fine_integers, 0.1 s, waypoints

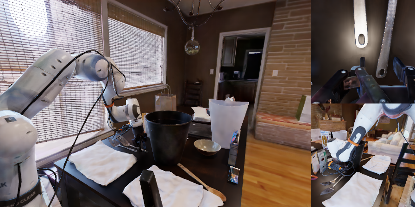R 622 117 14, 4 -27 -96, 98 22 -2, 49. Camera 7 -598 541, 70 68 -22, 70 -72 1
62202,11669,1432,18310,22901,-2785,4911

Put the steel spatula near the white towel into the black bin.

62571,11932,1250,18359,22858,-2380,4905
